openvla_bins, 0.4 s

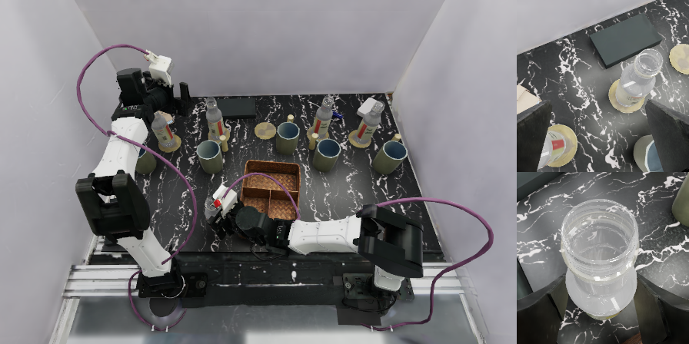R -126 122 775, -80 -31 50, 54 -73 42, 60. L -255 -239 840, 37 -55 75, 92 32 -21, 90. Camera 853, -1 -50 -86

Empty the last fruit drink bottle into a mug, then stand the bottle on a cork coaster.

128 107 96 127 129 130 54 128 128 128 128 128 128 254
